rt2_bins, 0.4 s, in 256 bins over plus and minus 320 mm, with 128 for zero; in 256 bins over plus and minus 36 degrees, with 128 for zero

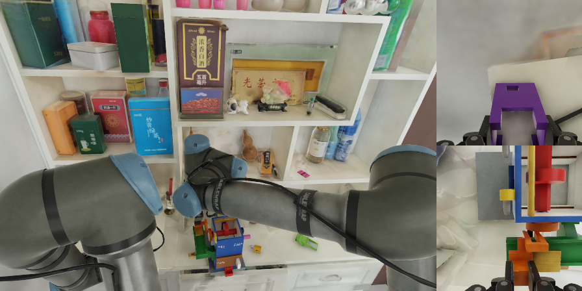R 496 110 180, 0 -2 -100, -99 -11 0, 17. L 460 518 30, 11 65 -76, 99 -17 0, 54. Camera -95 108 817, 86 -9 -50, -8 -100 3

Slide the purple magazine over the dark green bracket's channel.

0 128 128 127 128 128 128 255 128 128 128 128 128 128 214
